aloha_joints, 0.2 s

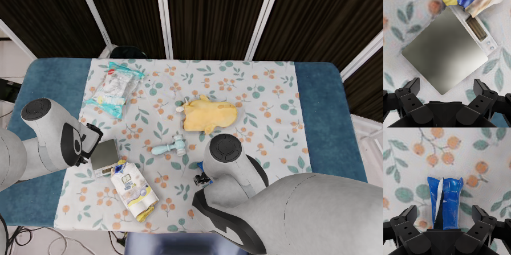R joints -1 10 22 -152 -16 161 140, 383 -83 43, 1 -2 -100, -51 86 -2, 85. L joints 3 18 10 -142 -8 159 84, 455 367 28, -1 0 -100, -95 32 1, 85. Camera 229 -11 842, 38 2 -92, 5 -100 0
[0.052, 0.307, 0.169, -2.481, -0.143, 2.775, 1.470, 1.00, -0.012, 0.179, 0.377, -2.658, -0.272, 2.812, 2.443, 1.00]

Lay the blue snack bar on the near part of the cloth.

[0.071, 0.355, 0.151, -2.461, -0.166, 2.809, 1.496, 1.00, -0.002, 0.258, 0.350, -2.615, -0.304, 2.845, 2.458, 1.00]
